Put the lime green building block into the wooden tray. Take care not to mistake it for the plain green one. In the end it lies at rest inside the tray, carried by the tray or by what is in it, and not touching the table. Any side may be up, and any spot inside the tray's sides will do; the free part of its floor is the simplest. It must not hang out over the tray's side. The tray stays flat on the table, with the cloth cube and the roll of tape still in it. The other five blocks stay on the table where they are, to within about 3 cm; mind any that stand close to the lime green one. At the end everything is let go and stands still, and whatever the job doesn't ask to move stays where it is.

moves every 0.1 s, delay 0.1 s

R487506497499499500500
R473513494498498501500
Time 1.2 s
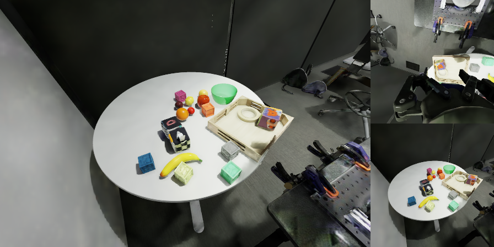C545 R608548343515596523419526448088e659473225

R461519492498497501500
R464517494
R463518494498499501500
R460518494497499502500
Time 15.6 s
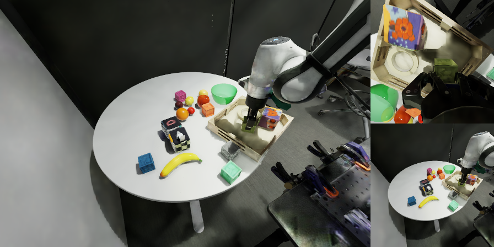C545 R564627367501600500464500407048e620474319

R497518501
R497515501
R497512502
R498511502
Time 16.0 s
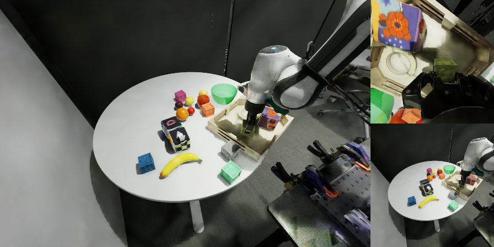C545 R564632367501600499465500406048e618476323

R498511502
R498511502
R498509502
R498506501
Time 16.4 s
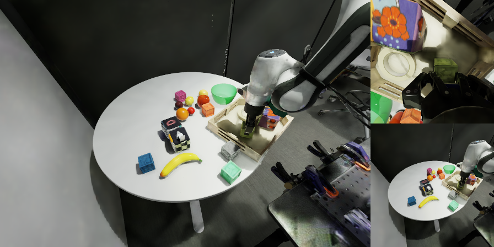C545 R564635367501600500465500406048e617478324

R498503501
R498501501
R498501501
R498501501
R498501501
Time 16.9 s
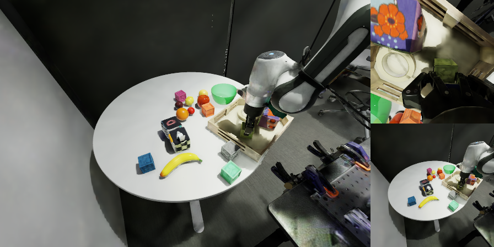C545 R563635368501600500465500406048e617479325

hold
hold
R500501500500500500529
R500501500500500500529
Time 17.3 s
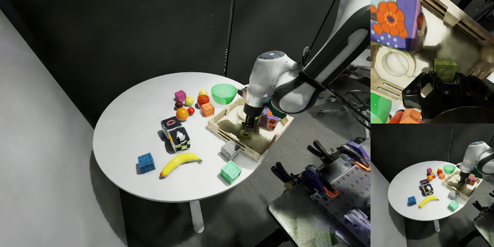C545 R563635368500600500465500406048e616479325

R500501500500500500529
R500501500500500500522
R500500500500500500513
hold
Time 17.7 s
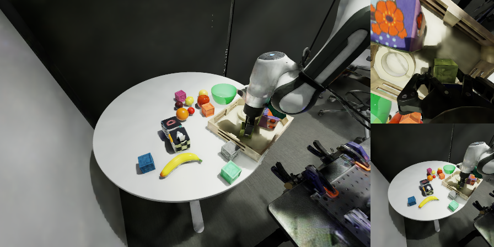C545 R563636368500600500465500406077e617479325

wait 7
R501479500
R501459500
R501440499
R506427496
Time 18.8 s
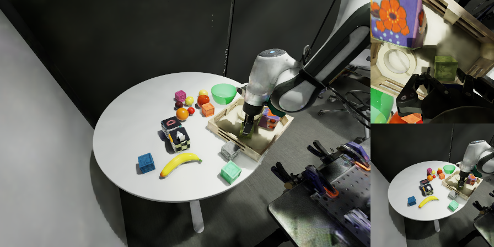C545 R560630369498600501464501407077e618476322

R511442493
R515462489498499498500
R515482487498499498500
R513494487497499498500
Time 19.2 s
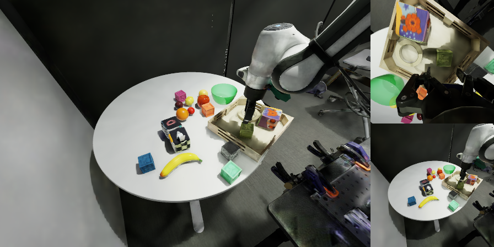C545 R560616371499600503464503407077e622469314

R511498488496499499500
R510497490497499499500
R508496493
R505495496
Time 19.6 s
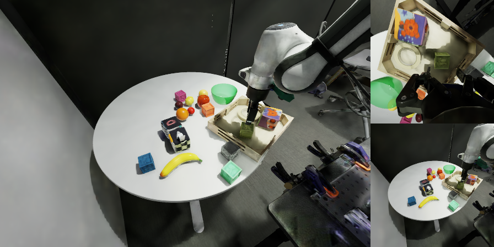C545 R563617368500600500464500407077e623468313

R502496497
R500497499
hold
hold
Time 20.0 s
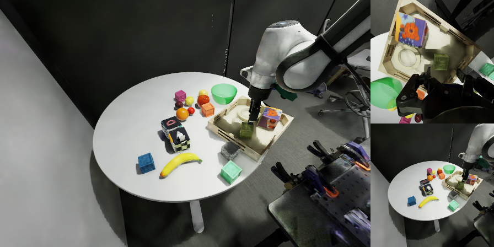C545 R563615368500600500465500406077e623467312

hold
hold
hold
hold
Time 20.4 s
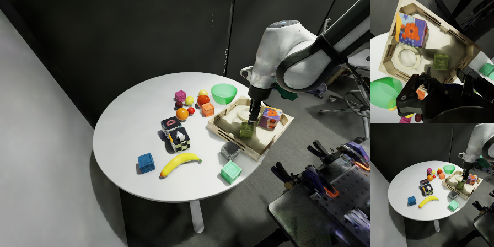C545 R563615368500600500465500406077e623467311

hold
hold
hold
hold
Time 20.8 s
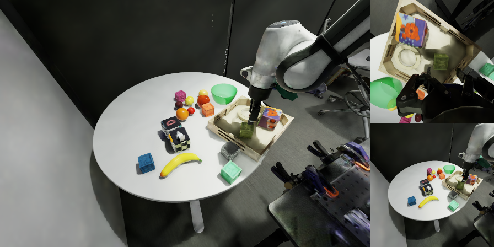C545 R563615368500600500465500406077e623467311

hold
hold
hold
hold
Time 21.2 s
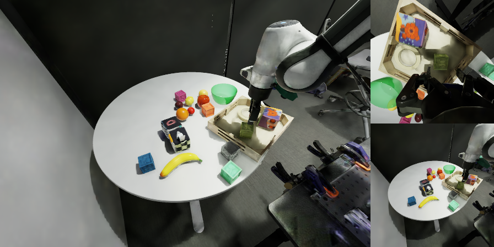C545 R563615368500600500465500406077e623467311

done
